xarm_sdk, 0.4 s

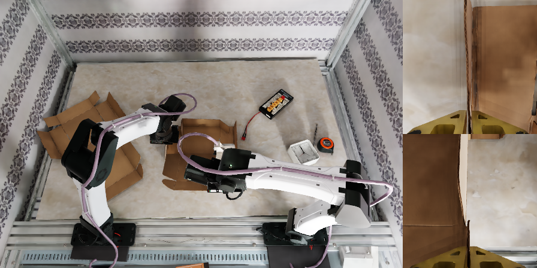R 124 -75 171, 36 -1 -93, 0 -100 1, 0. L 332 124 44, 25 6 -97, -1 -100 -7, 1. Camera -179 -23 966, 50 1 -87, 0 -100 -2
right.set_servo_cartesian([124.3, -74.5, 170.9, 179.5, -20.8, 0.1])
right.set_gripper_position(2)
left.set_servo_cartesian([332.0, 123.8, 43.9, -176.0, -14.6, -1.8])
left.set_gripper_position(8)

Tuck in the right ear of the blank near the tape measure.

right.set_servo_cartesian([125.3, -76.3, 170.9, 179.6, -20.8, -0.4])
right.set_gripper_position(0)
left.set_gripper_position(0)
